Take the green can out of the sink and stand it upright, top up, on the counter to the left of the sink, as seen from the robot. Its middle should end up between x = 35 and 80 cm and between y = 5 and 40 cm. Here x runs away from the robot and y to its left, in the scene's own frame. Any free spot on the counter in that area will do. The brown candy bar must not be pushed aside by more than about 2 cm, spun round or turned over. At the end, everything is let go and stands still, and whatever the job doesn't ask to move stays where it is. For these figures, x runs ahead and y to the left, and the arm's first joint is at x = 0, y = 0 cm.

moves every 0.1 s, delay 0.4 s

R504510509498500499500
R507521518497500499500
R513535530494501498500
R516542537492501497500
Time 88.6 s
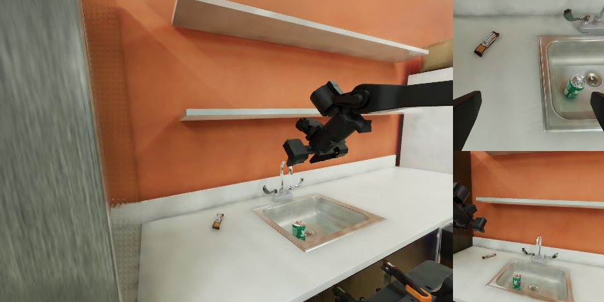C508 R555531387471565570593501538086

R519545541490502496500
R519544542490501496500
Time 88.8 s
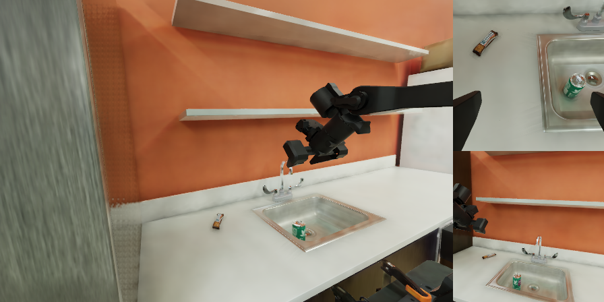C508 R555532388471566570593501537086

R519542543489501496500
R519543542488502496500
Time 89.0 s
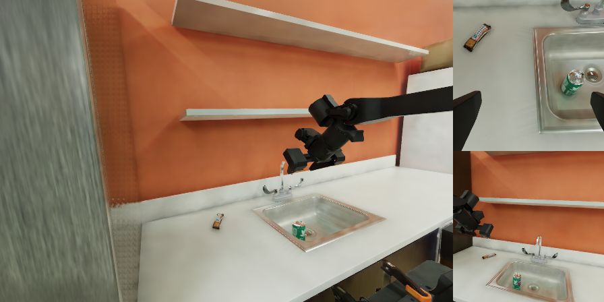C508 R558541396473570566593501536086

R519543542489502496500
R519544542489502496500
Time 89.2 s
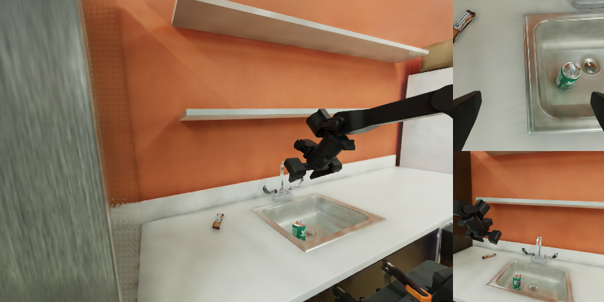C508 R562550404476575561594501535086

R517546540489501496500
R515548538490501497500
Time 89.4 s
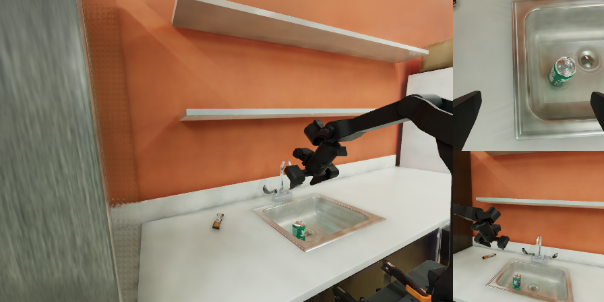C508 R566559412479581555594501534086

R511547531492501497500
R508544525493501497500
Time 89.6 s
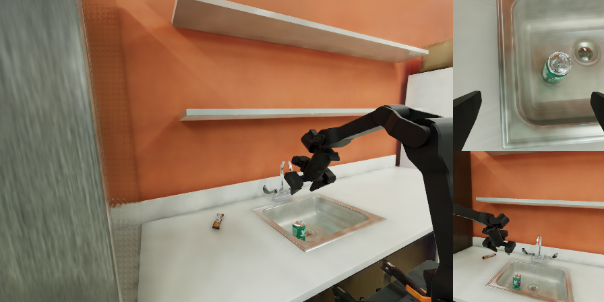C508 R569566419481584550595502533086

R503534516495501498500
R500525510497500499500
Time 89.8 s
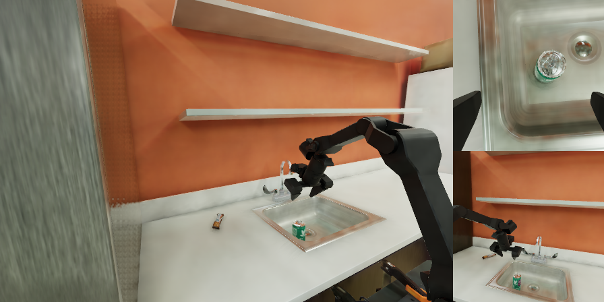C508 R573578429484589542595502532086

R500512504
R500504501
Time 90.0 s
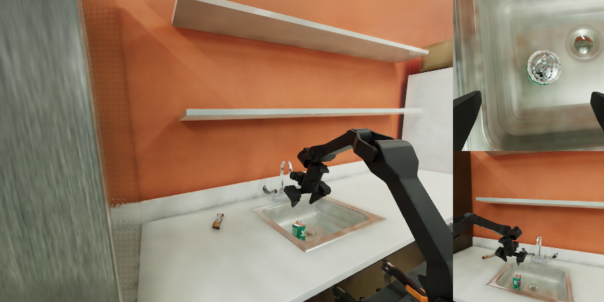C508 R575588434487592537595502531086

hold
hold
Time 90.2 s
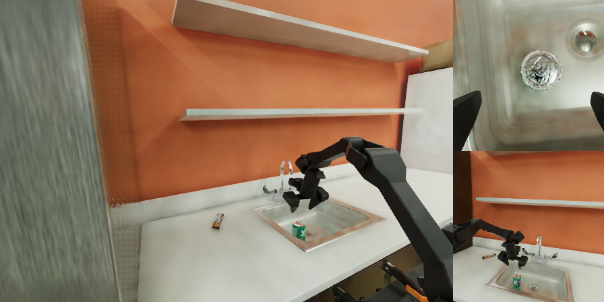C508 R576594436488593534595501530086

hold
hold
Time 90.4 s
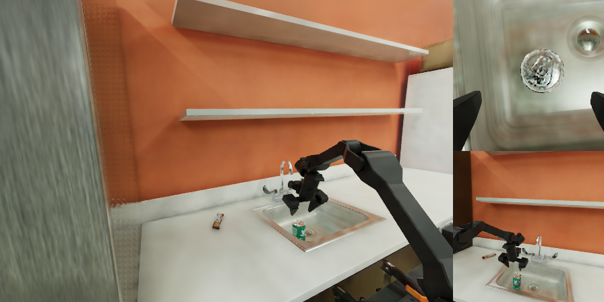C508 R575597437488594533595501530086

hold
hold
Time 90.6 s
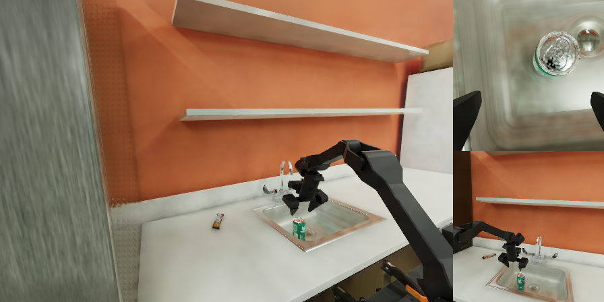C508 R575597437488594533595501530086

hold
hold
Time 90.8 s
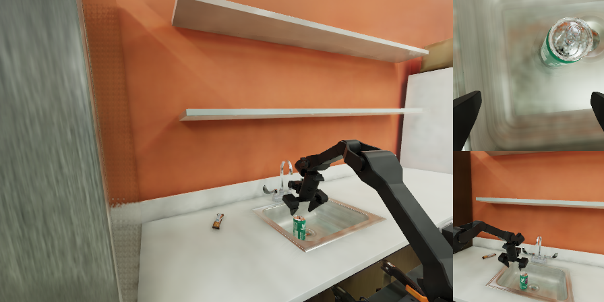C508 R575597437488594533595501530086

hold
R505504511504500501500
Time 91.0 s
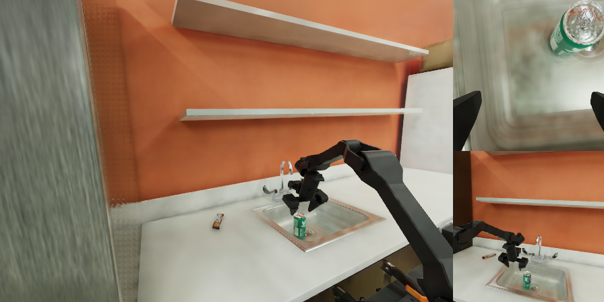C508 R575597437488594533595501530086

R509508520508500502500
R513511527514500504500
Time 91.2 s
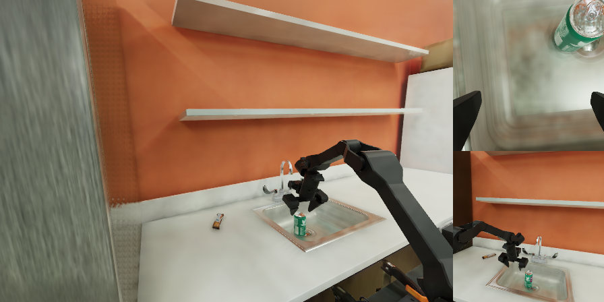C508 R575597437488594533595501530086

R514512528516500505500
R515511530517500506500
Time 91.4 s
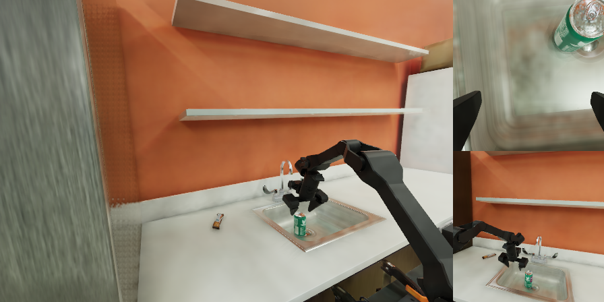C508 R576597438488593534595501530086

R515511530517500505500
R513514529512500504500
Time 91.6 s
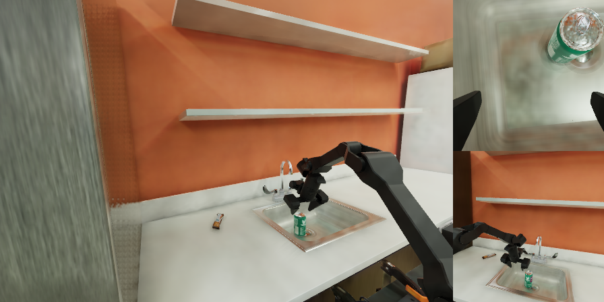C508 R578599443486590540595501530086

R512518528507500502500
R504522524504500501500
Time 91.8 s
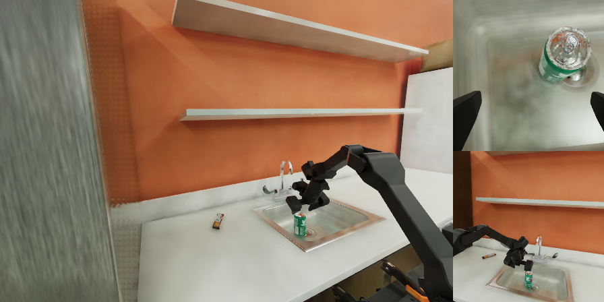C508 R581601448483584551595501530086

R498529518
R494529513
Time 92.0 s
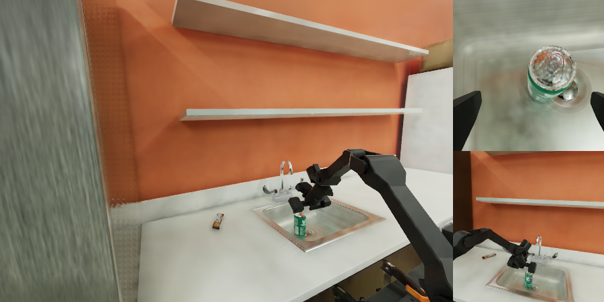C508 R584604454480578560595501530086

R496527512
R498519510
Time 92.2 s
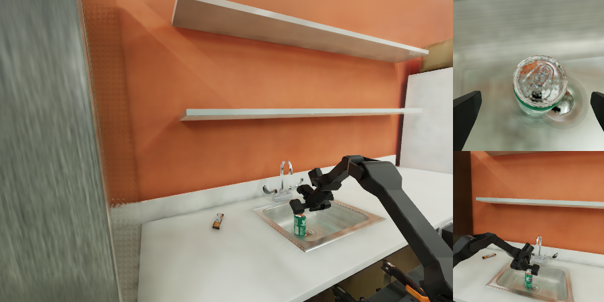C508 R586608459479575563595501530086

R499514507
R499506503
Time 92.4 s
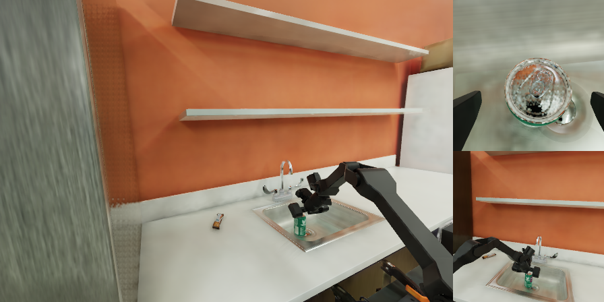C508 R585614463479575563595501530086

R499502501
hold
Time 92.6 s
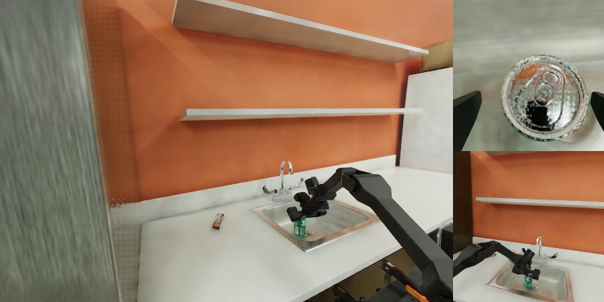C508 R584619465479575563595501530086

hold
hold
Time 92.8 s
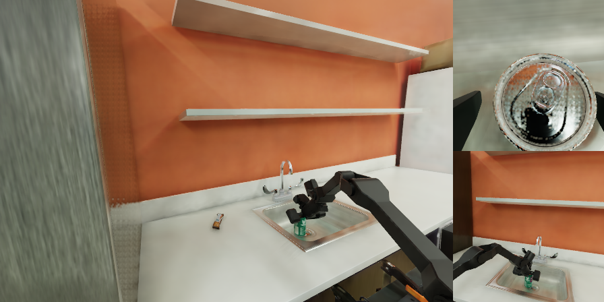C508 R584621466479575563595501530086

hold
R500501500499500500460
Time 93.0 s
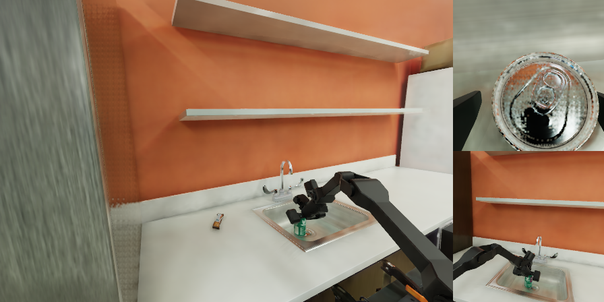C508 R584621466479575563595501530086

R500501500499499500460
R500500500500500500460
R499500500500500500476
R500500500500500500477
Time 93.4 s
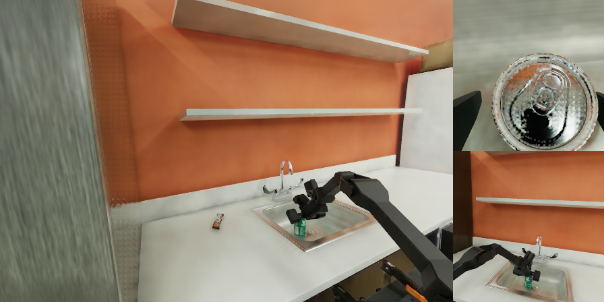C508 R584622466479575563595501530079

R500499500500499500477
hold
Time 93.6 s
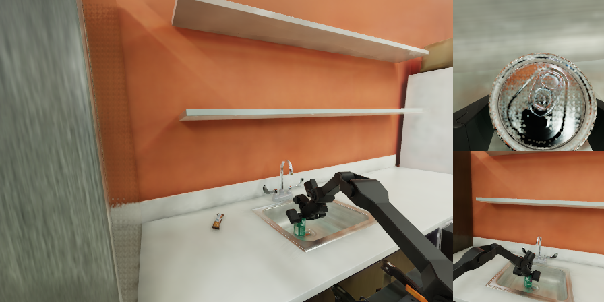C508 R584622466479575562595501530055

R498485499
R497472498
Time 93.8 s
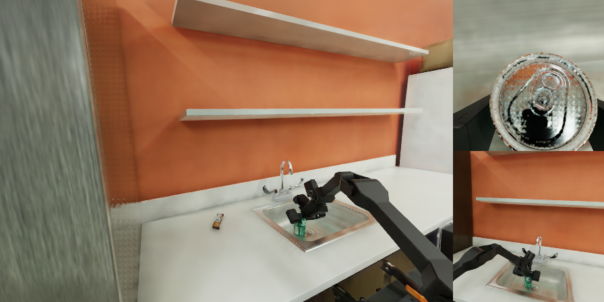C508 R584622466479575563595501530054

R490453494
R484440491
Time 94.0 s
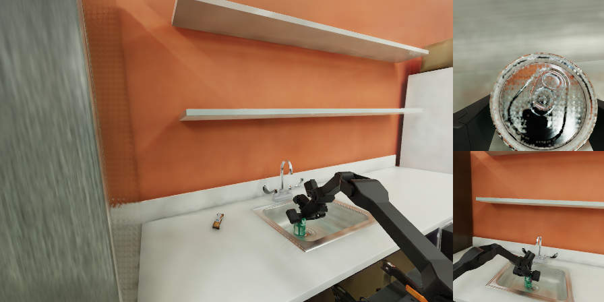C508 R584622466479575563595501530054

R472444482
R464450476
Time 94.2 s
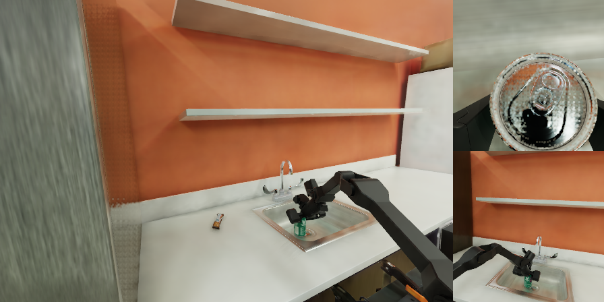C508 R584621465479576562595502530054

R457462470
R454469468501498500490
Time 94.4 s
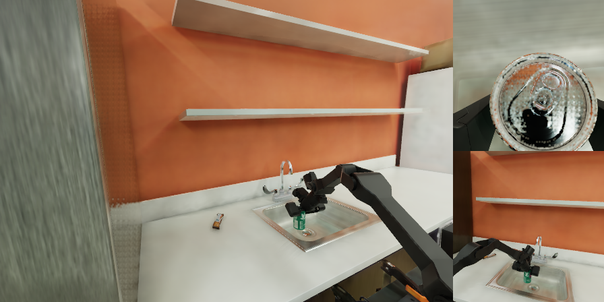C508 R583613465479576562595501531054

R451477466
R449481466501497500490
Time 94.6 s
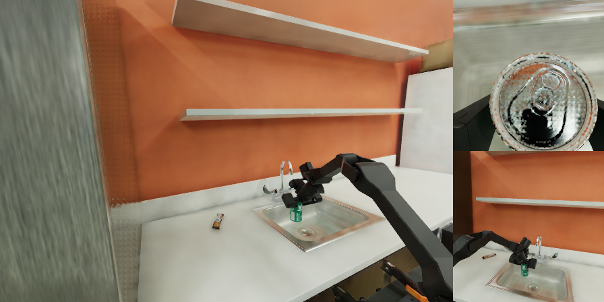C508 R578601462479575562595501531054

R448486465500497501490
R447490464500497501490
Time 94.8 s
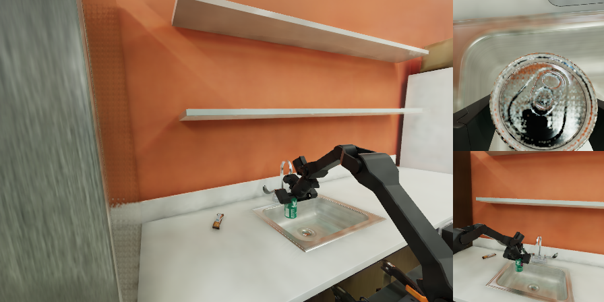C508 R569593456479576562595501531054

R448493464501498500490
R447496464501498500490
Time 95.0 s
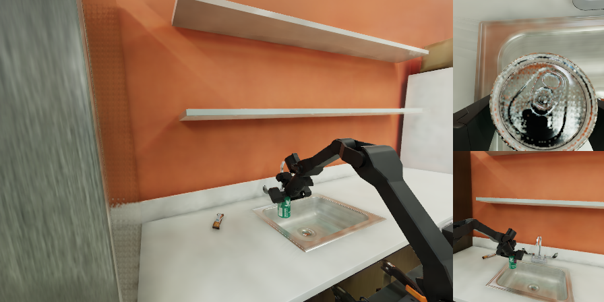C508 R557588447478575562594500533054

R447499464500497500490
R447502463
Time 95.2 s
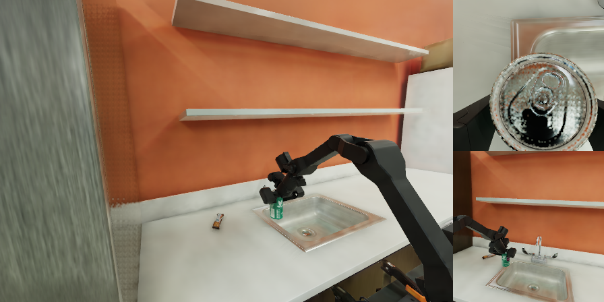C508 R549585442477576561594501535054

R453506468
R459510472501499500490
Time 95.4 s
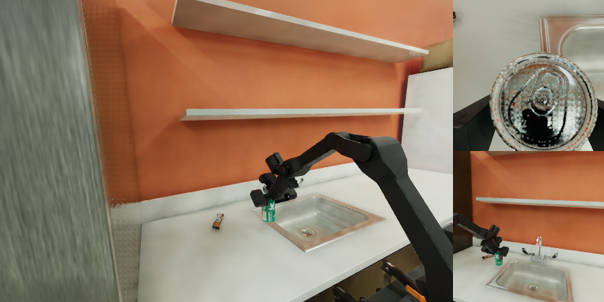C508 R536584432476575561593500537054

R474514483
R486517490
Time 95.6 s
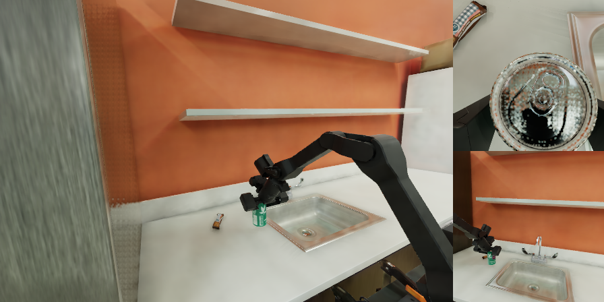C508 R528584427475575561592500538054

R496515497
R498511499
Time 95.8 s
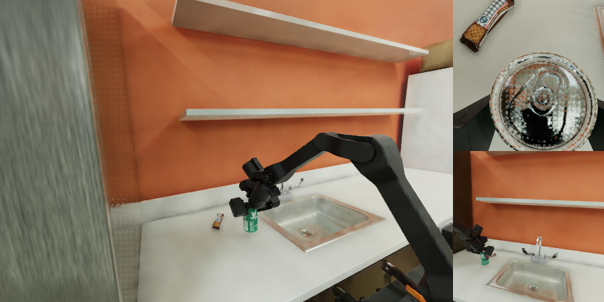C508 R516586418474575560592500539054

R499507501
R500506501
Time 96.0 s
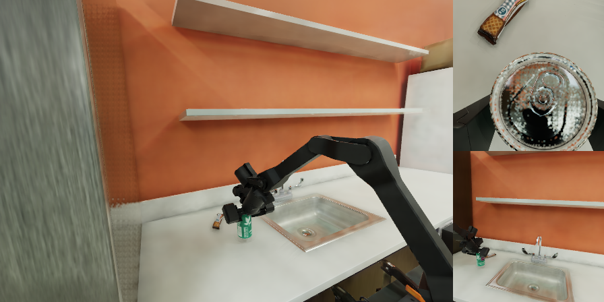C508 R511589415474575560592499540054

R500503501
R501502500
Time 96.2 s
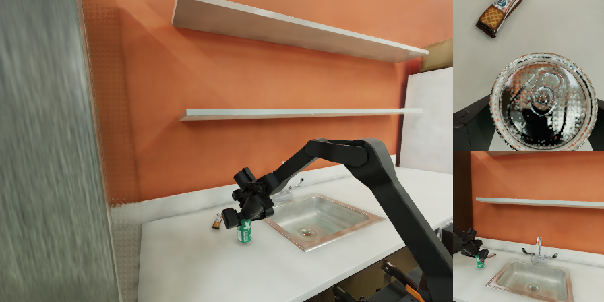C508 R511592414474575561592499540054

R501502499
hold
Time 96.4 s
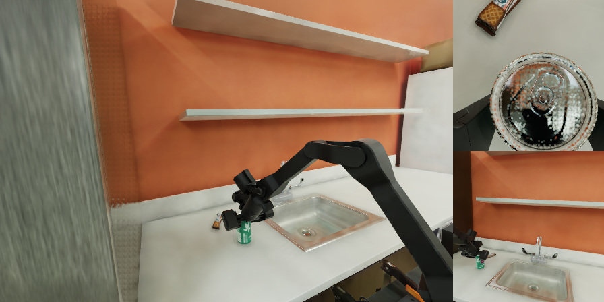C508 R510594414474575561592499540054

hold
R501501500500500500533
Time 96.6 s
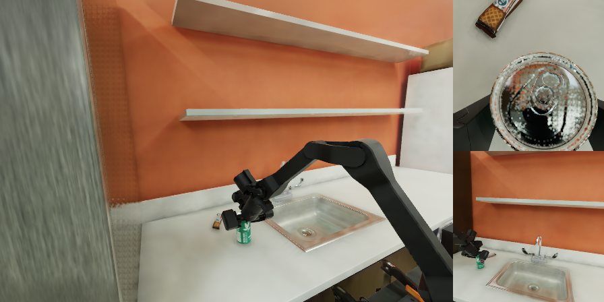C508 R510594415474575561592499540054

R501500500500500500533
R500500499499500500528
R500497500500500500507
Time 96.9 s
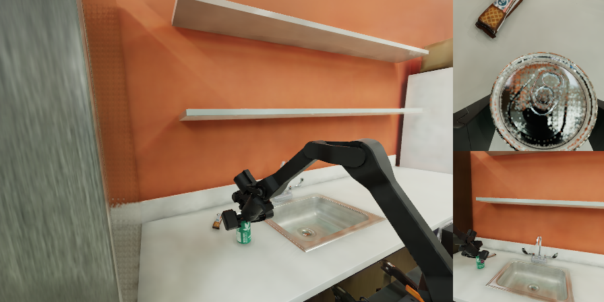C508 R510594415474574561592499540054

R501489497
R503483493
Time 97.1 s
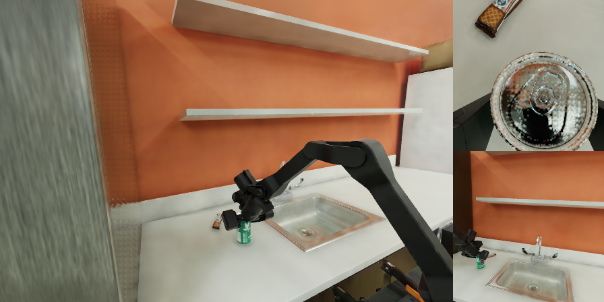C508 R510594415474574561592499540057

R506472485
R509463480
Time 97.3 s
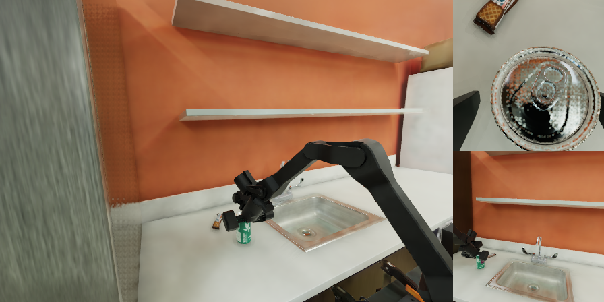C508 R511594414474575561592499540088

R508460479
R508462481
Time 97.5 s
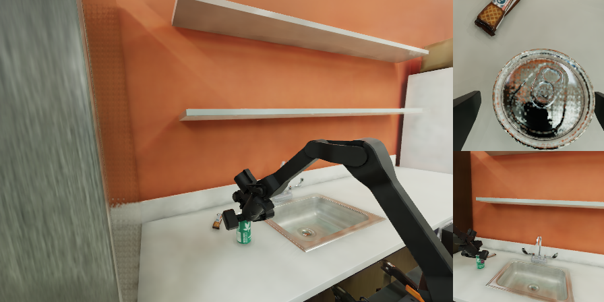C508 R511592414474575561592499540086

R507470484
R506475487
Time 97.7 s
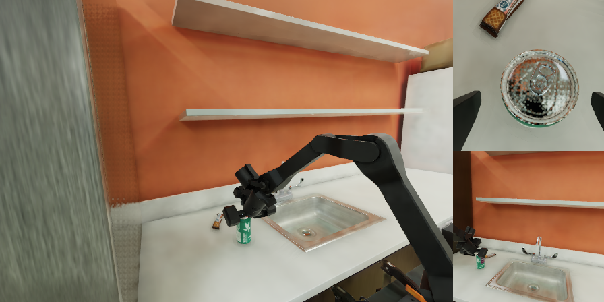C508 R512588411474575561592499540086

R503486493
R500494498
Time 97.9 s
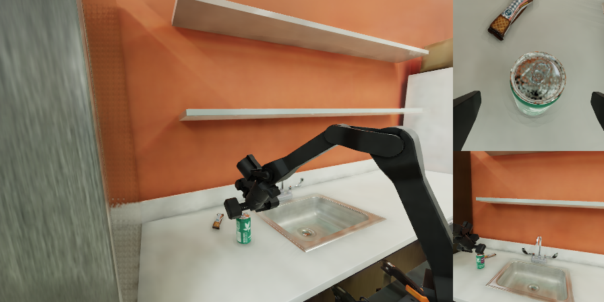C508 R514578406474575561592499540086

hold
hold
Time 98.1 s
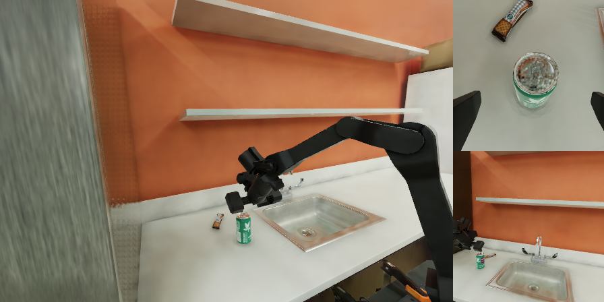C508 R515572403474575561592499540086

hold
hold
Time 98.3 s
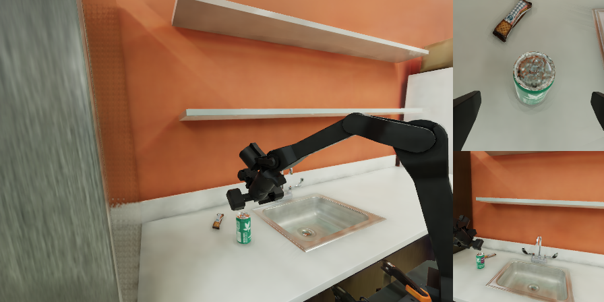C508 R516570402474575561592499540086

hold
hold
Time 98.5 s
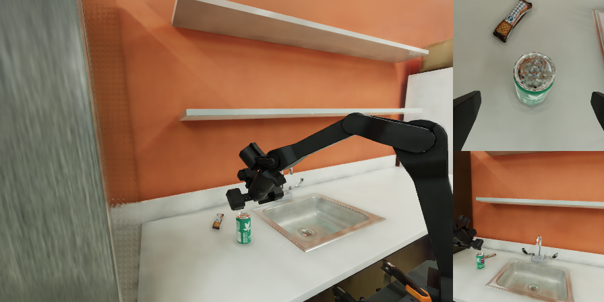C508 R516570402474575561592499540086

hold
hold
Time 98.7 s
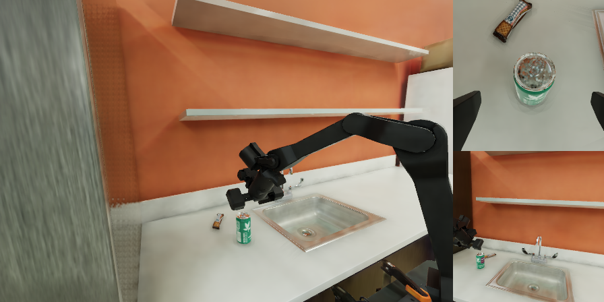C508 R516570402474575561592499540086

hold
hold
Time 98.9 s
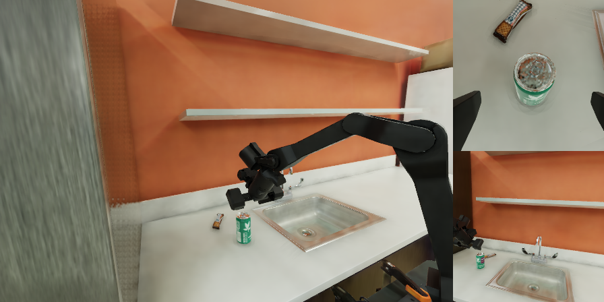C508 R516570402474575561592499540086

hold
hold
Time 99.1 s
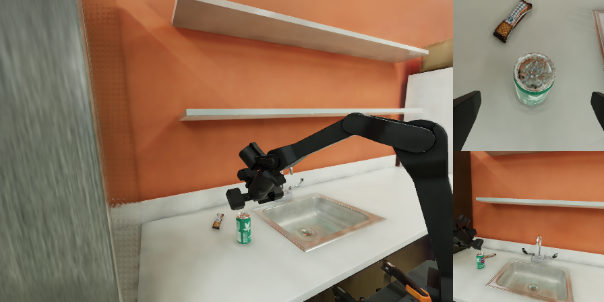C508 R516570402474575561592499540086

hold
hold
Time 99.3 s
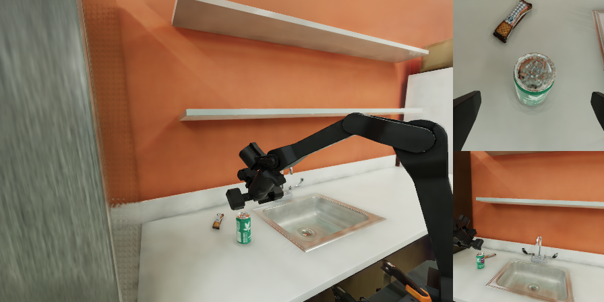C508 R516570402474575561592499540086

hold
hold
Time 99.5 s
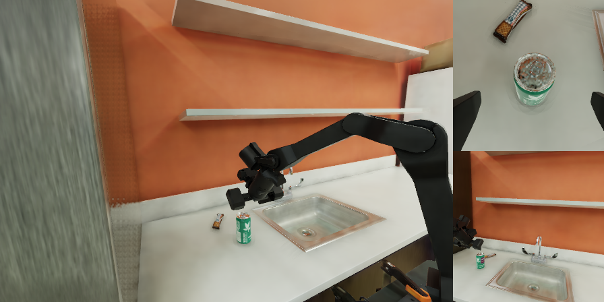C508 R516570402474575561592499540086

done
